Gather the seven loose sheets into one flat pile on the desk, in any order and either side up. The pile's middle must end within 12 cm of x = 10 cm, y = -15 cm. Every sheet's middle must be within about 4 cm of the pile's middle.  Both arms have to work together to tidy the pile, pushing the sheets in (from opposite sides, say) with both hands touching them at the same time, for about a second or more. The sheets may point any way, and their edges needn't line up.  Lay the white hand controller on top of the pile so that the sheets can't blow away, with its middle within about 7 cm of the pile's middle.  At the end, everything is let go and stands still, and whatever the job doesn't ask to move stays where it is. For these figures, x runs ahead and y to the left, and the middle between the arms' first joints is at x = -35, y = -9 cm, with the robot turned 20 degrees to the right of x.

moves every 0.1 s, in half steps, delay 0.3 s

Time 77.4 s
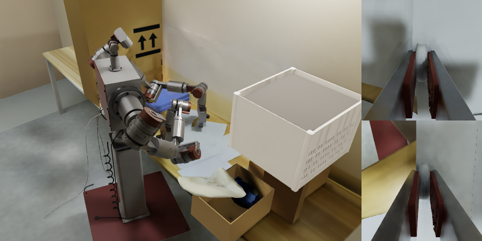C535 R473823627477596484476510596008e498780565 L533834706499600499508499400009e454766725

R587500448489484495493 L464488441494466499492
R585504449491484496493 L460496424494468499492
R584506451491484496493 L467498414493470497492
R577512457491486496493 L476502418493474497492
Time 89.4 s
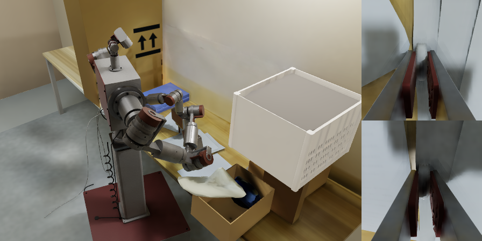C535 R521829619520597487450522584008e512780552 L499833684505600502551500414009e428790714

R486504503498500499515e480508507 L501500503498502499514
R495500502498498499515e486506503 L500500500498500499514
R497500501500500500507 L500500500501500498508
hold
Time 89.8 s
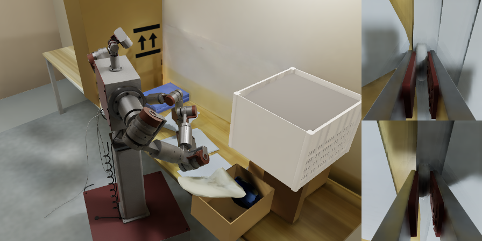C535 R514832619521597484450524583012e508782554 L499833685505600502551499414011e428790714

hold
hold
R500490500 L500480500
R500480500 L500460500
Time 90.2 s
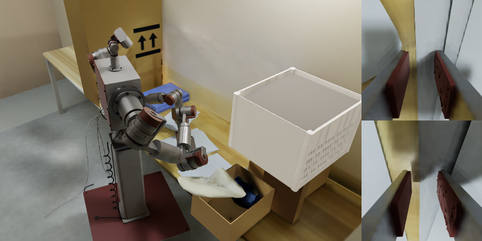C535 R513832619521596484450525583022e506782554 L499833685505600502551499414022e428790714

R504466500 L516454529499490502512
R504454500501500503500 L532456557497480503512
R525464498501498518512 L549474588497470501500
R545478495499498532512 L560492608497462503500
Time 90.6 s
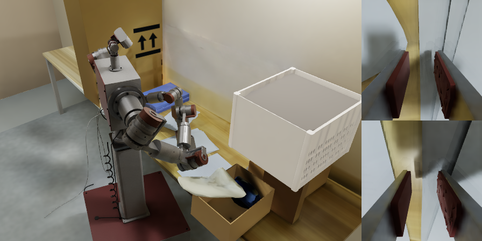C535 R513829619521596484450525583022e507782555 L499828686505600502552499414025e430789715

R553492494498500534500 L560498608497462503500
R548500494500500530500 L557496600497466503500
R542508494501500524500 L549500588497470503500
R536514496500500520500 L545502578499474502500
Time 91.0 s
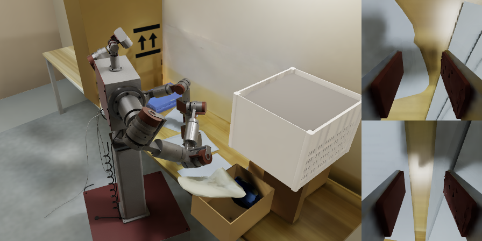C535 R518823618505598484445517582034e512778555 L509824705502600500570499429033e437783720

R529518497499500513500 L535514561499480502500
R523518497499500508500 L528522547500486500500
R516516498 L517524531500492500500
R511512500 L509522519500494500500
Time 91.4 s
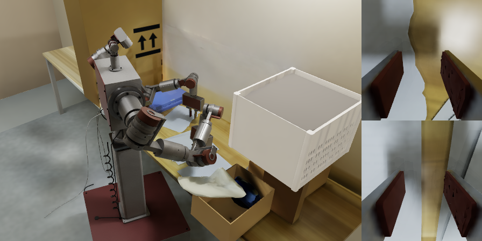C535 R527825617489598483443507582034e517774554 L519825722500600499583499445033e443777725

R504506500 L504512510
L501504503
hold
hold
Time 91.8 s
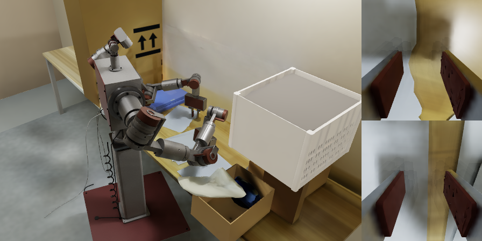C535 R530828617486598483443506582034e519773554 L522830728500600499587499450033e444775727

hold
R500512500 L499512506500502500500
R497524501499498502500 L498524510
R496526498 L497522512499502502500
R496522498502498501500 L496520509
R498512499502498501466 L498510504500502500467
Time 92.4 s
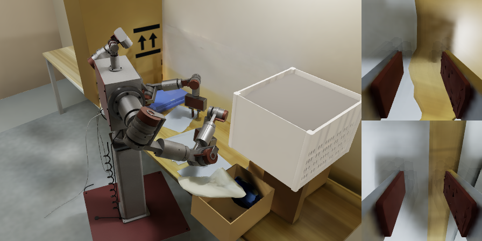C535 R530830617486598483442506581034e519774554 L523831729501600499587499450033e444775728

R500504500500498500466e510494496 L500504500500502500467
R502500501500500500484e512492497 L500500500500500500484
R500500500500500500493 L500500500500500500492
R500500500500500500493 L500500500500500500492
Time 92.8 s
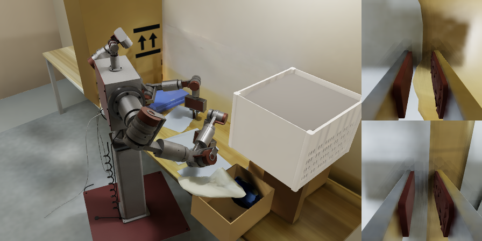C535 R529833617485598483441505581012e518775553 L522834730500600499586499449012e443775728

R500500500500500500493 L500500500500500500492
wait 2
R498482506
R495464513
R485448539507502505493
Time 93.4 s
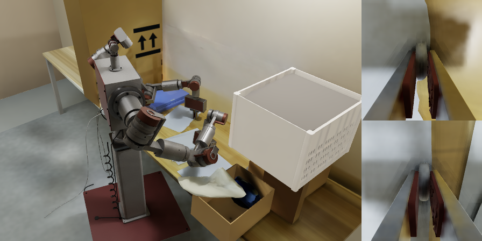C535 R529833617485598483441505581008e519774553 L522834730500600499586499449009e443775728

R475442563514502508493
R465458583519504512493
R459476596521504513493
R457484601521504513493
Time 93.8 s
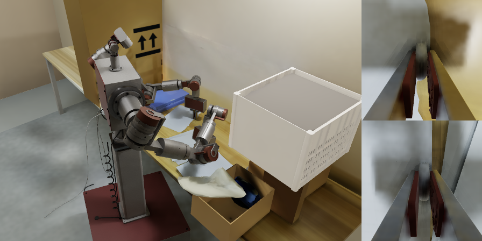C535 R527826622483598486442501581008e519772557 L522834730500600499586499449009e443775728

R457488601521504513493
R455494600522504516493
R455498600522504516493
R460506594519506512493
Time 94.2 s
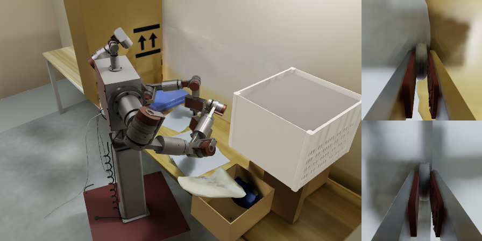C535 R519821642474596501445484582008e515768566 L522834730500600499586499449009e443775728

R463512586518504510493
R470524565514502508493e488492519
R477534549510502507493e493494512
R487534529507502505493
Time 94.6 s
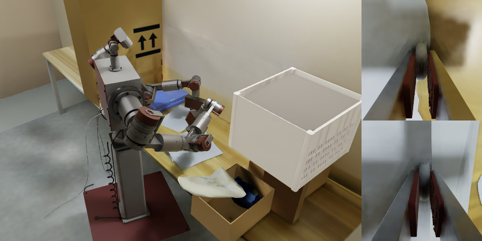C535 R511822662465592516450467580008e510766574 L522834730500600499586499449009e443775728

R493528517
R497514507502500501515 L501484492
R497502503502500501515 L503470484499502497492
R500484500500500500507 L506458461498508495492
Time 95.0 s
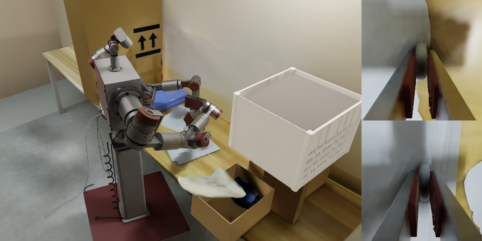C535 R507828671461589523453459578008e508765577 L522834730500600499586499449009e443775728

R500468500 L508452440498510495492
R500448489497510497540e524502480 L509466417494514493492
R503434477495520496540e527512468 L512482405492516492492
R506462450489538491529 L512490401494516493492
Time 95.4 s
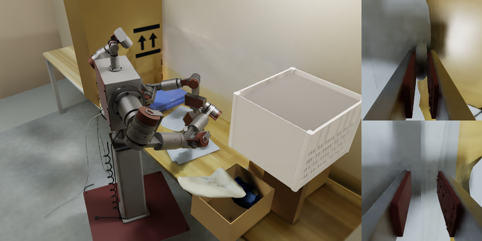C535 R506827672461589523453459578022e507765577 L523828725502600498584497446009e444775727

R506488431484558487508 L512490401495516491492
R504502419481562483500 L512492401493516491492
R504500419481562483500 L509494402492516492492e503502482
R503498421483562484500 L509494402492516492492e507498488
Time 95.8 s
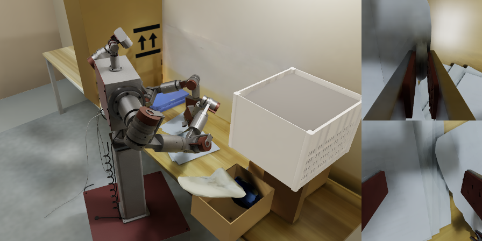C535 R507816665471592526471466589068e510769570 L525823706507600493577490437009e445777719

R503498421483562484500 L509494402492518492492
R503498421481562483500e493516480 L509498402491518492492
R503496423480562485500e497510488 L510500400490516493492
R505496428484556487500 L507502401492516494492e513492486
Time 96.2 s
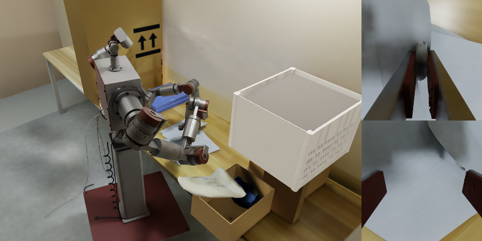C535 R508816648494598521514480597069e506778561 L528822685512598487568482429009e446777714

R503494436486552487500 L507502401492516492492e516490494
R500498444486544487500 L506512415493514495492
R499496452487538490500 L507516423493514495492
R500496459491534492500 L505522437493510495492
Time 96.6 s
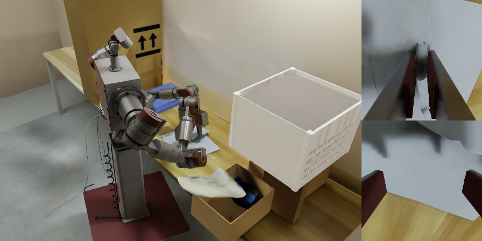C535 R509815632511599506554489583069e504781558 L530822664515596478558474423009e448778707

R500498465492528492500e505498498 L503528453494508498492e504496502
R500500474493522495500e512496498 L500528470498506499492e506494511
R502498479495516496500 L503522484
R500498489498508499500 L501512492498500499514
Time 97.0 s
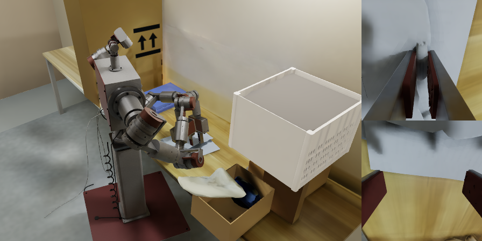C535 R508815622518598493575491566069e501782559 L531826649516595472550468420009e449777704

L499502497498500499514
L500500500500500500508
hold
hold
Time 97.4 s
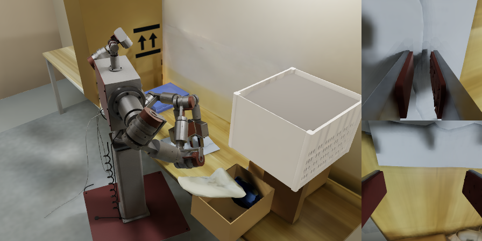C535 R508814619519598489580491559069e502782559 L531829645516594471549467419018e449777705

hold
L500480500
L500458500
R509504499 L484446517503516499540
R516508498498502499500 L469442532507534499540
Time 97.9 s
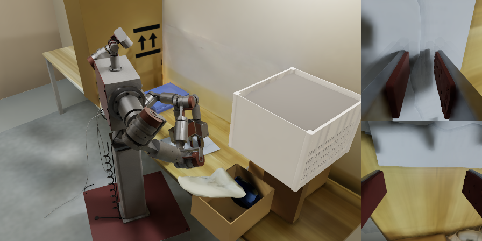C535 R508814619519598489581491559069e502782559 L531829645516594471549467419022e450776705

R525514498497504501500e525490493 L449466559513554499530e510478569
R531516498498504504500e531488489 L433490576519570497509e497484579
R542520498498504504500 L426502586519576497500
R546524498496504505500 L427502584518576499500
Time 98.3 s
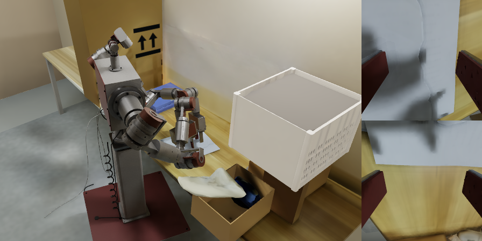C535 R510816618519598488581492558069e503782558 L526819650512595472532470410064e451774711

R546524498496504505500 L429500585520574498500e476504551
R546522498498504504500 L427500584519574497500e466514540
R540520498498504504500 L428502576516570498500
R538520499497504503500 L433504576518566499500
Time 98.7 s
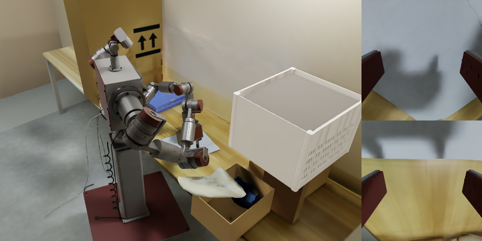C535 R519820618515598485583495556069e508780556 L512818667500598482476483404069e450770727

R533516499497504503500 L441512566516558498500e461516531
R529514499 L449520559513550499500e452530516
R524512499499502502500 L461536540509534499500
R520510498498504504500 L474546530506522501500
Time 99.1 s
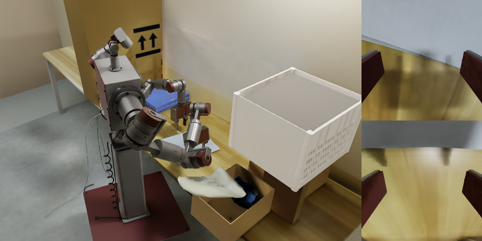C535 R528825617512598483585499553069e511778555 L496818685497600497427496432069e442772738

R516508498 L483540519504514500500e461536485
R513506499 L491530511503508499500e462544466
R506504501 L493518501
L498506499
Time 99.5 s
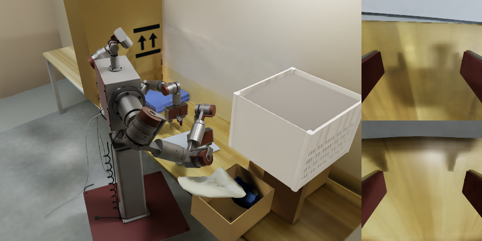C535 R531827617510598482586501552069e513777555 L491825691497600503415499447069e435775741

hold
hold
R497514507 L507512490
R491528516 L514526478
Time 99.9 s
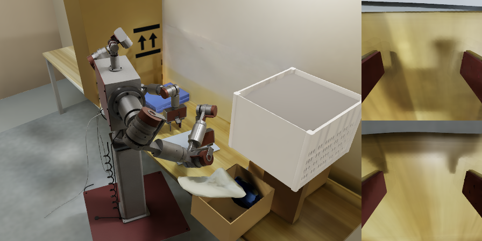C535 R533828617510598482586501551069e513777555 L489829691497600503414499449069e431781737

R487524521 L515524474499498502500e498526445
R487516521 L515516474e495530435
R490508518 L509510478
R492502514 L506502485
R493500512 L507500490e496514468
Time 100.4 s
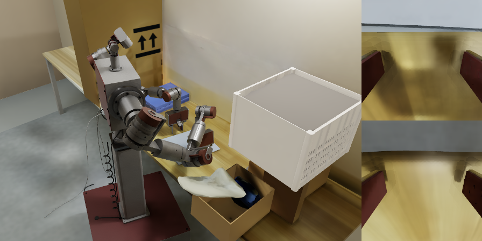C535 R532832620510598482586501551069e511777557 L492832687497600503414499449069e431783731

R493500510 L507500490e492516462
R493500510 L503502488
R493500512 L504500491
R493500512 L506500492
